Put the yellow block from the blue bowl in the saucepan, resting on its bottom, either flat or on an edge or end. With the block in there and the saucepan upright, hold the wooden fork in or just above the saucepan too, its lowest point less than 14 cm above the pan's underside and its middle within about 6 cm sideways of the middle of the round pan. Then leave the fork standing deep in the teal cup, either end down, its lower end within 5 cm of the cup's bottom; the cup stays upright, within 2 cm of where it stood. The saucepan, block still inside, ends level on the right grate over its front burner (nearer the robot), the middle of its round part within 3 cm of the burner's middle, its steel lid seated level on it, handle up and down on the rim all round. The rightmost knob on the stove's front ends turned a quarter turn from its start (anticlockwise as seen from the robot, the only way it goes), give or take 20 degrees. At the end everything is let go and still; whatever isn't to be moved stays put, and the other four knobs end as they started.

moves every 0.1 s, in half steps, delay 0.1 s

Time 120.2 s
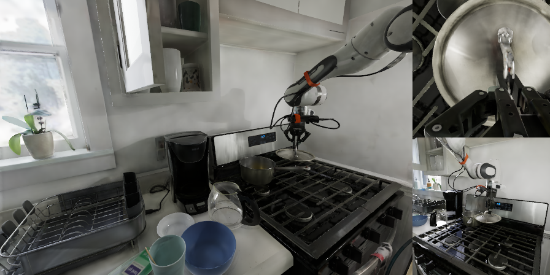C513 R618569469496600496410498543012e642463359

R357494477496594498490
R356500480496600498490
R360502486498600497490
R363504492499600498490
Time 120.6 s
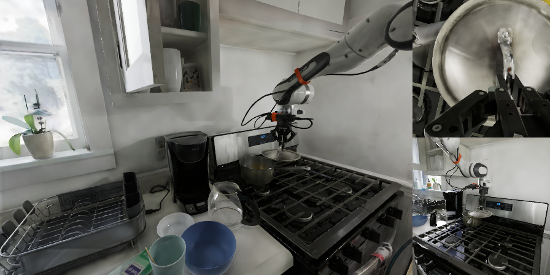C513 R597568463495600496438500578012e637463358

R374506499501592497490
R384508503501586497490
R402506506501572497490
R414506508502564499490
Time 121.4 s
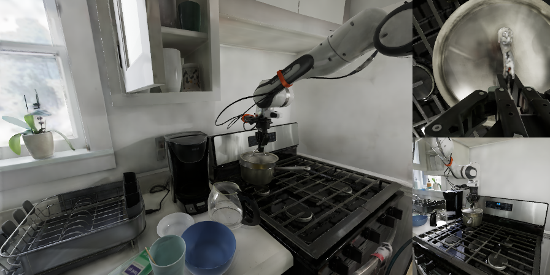C513 R571570459494600499494501600012e628466358

R488500516502512499490
R492498514502508499490
R492498514502508499490
R491498512502508499490
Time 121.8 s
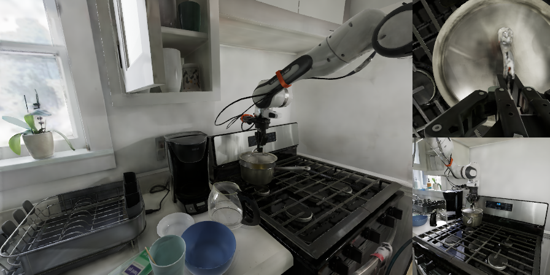C513 R571570460494600499497501600012e627467359

R490500510
R492502507
R495502503
hold
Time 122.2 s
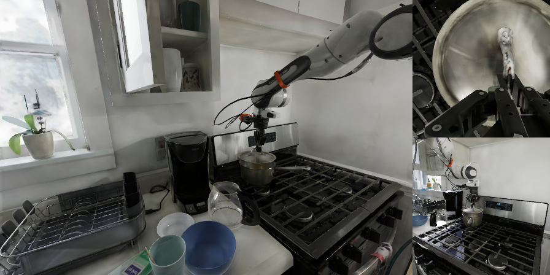C513 R570570461494600500500500600012e626467359

hold
R503498498
R503498498
R502498496
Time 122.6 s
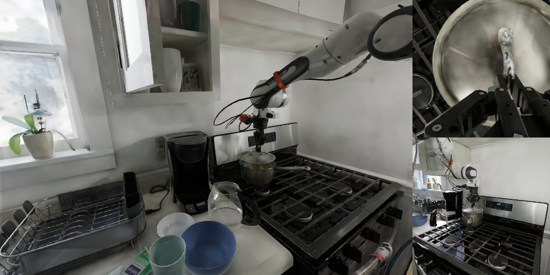C513 R570570462495600501500499600012e626468359

R502498496
R501498495
R501498495
R501498495
R501498495
R501498495
R501498497
R501498497
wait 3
R501514497
R502532496
R502542496
R502548499
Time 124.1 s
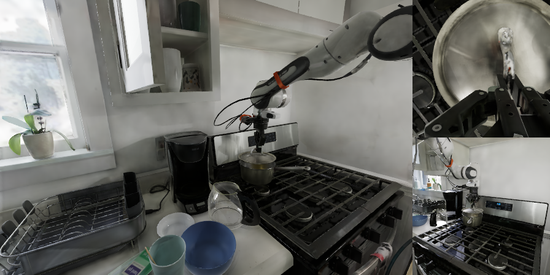C513 R570572460495600499501501600012e626468360

R499548505
R497546511
R495536512
R495526512
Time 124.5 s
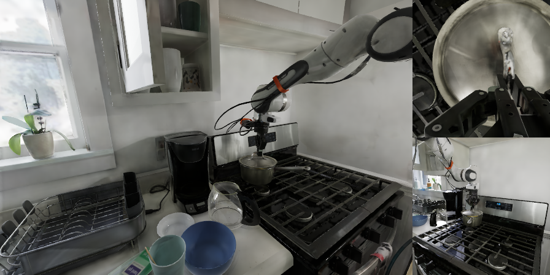C513 R571576460495600498501502600012e625468360

R495518512
R495514512
R497512511
R500510507
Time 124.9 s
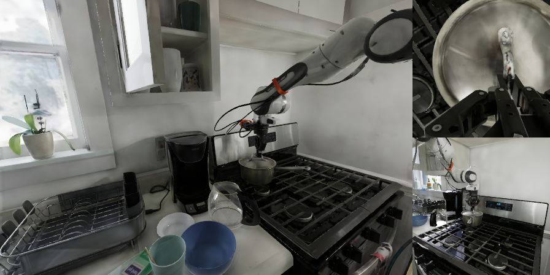C513 R570578461495600500500500600012e625469361

R500506504
hold
hold
hold
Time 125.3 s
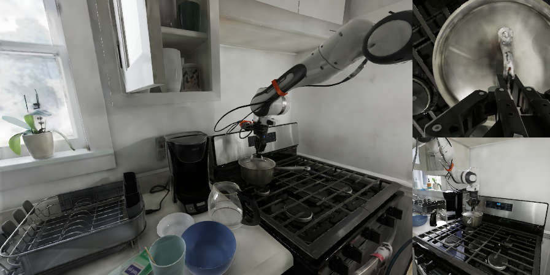C513 R570579461494600500500500600012e624469361

R500500500500500500522
R500500500499500498522
R500500500499500498521
R502500499499500498513
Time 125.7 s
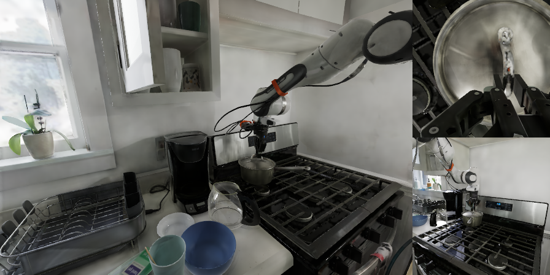C513 R570579461494600500500500600029e624469361

hold
hold
hold
hold
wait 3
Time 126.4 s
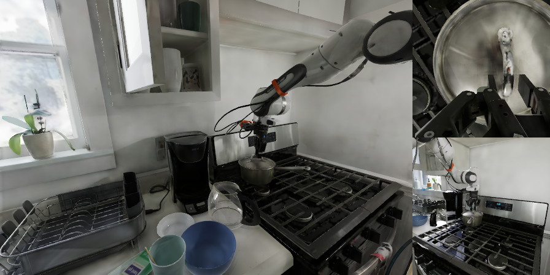C513 R570579461494600500500500600034e624469361

hold
R500484500500500500506
R501468502500500500506
R503448501500500500514
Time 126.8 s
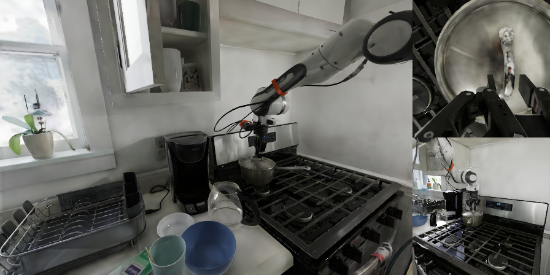C513 R570578461495600500500500600039e625469361

R504430500500500500509
R508428498502500499512
R510434497502500499505
R511456496
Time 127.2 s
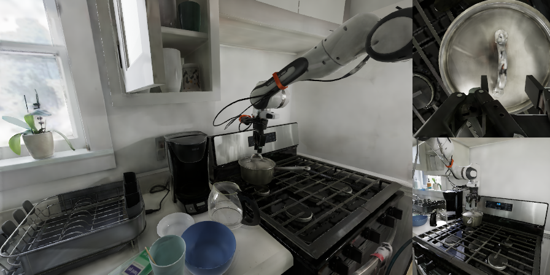C513 R569569462494600499498500600053e626468360

R511476496
R510490497
R510498497
R508498498
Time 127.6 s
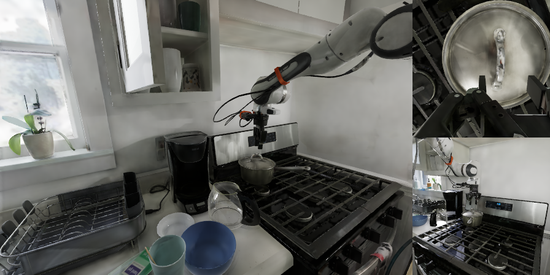C513 R570566462494600500498500600053e627467359

R505498497
R503498494
R500498493
R500498493
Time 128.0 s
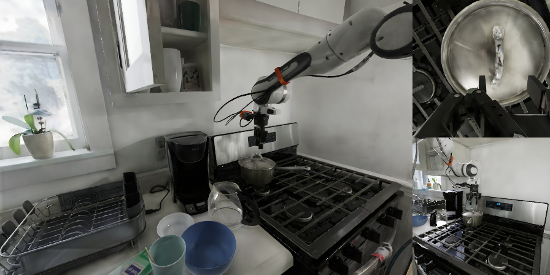C513 R571566462495600500499500600053e627467359

R499500494
hold
hold
hold
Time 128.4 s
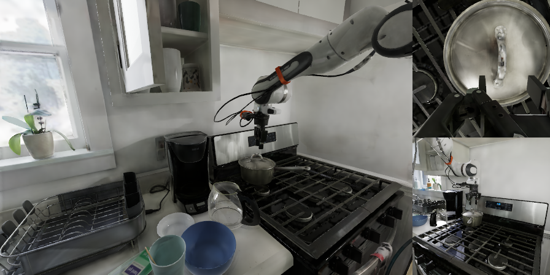C513 R570566461495600500499500600053e627466358

hold
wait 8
R505500501501504502500e503498498
R520500498502510503500e514488487
R542500492505518509500e530476471
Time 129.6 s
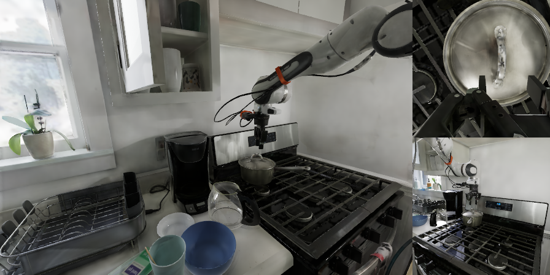C513 R571566461495600500501500600053e628466357

R566502478508528514500e549462453
R586504461508536518500e569450436
R599508440507544524500e586444422
R605514423505548529500e600446414
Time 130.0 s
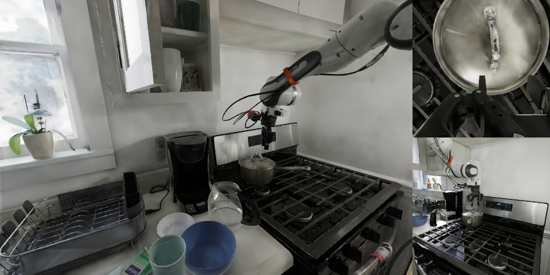C513 R583567461491599507516494598053e634462352

R603520407503550533500e607450410
R594526399503548533500e608458412
R581526400501544530500e602468417
R561522409501536525500e590478432
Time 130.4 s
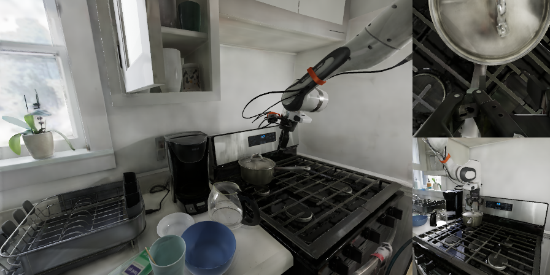C513 R599572451480597513540495591053e646456343

R532514428499526522500e570486450
R510504453500516516500e546492468
R498494476500508512500
R493490492500504507500
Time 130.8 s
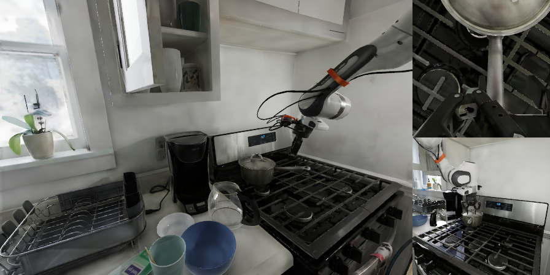C513 R603575441475596515549499587053e654454337

R494490501500504504500
R494490506
R497492506
R497492506
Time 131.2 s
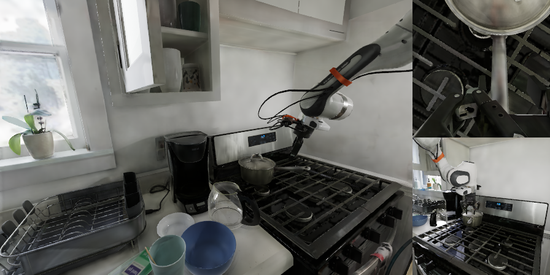C513 R603574441474595515550499587053e656454336

R499494505
R499496505
R500498504
R500498504
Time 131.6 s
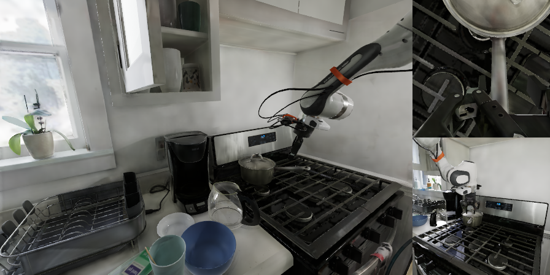C513 R603574441473595516551500586053e656454336

hold
hold
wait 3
R494526501
R487548505
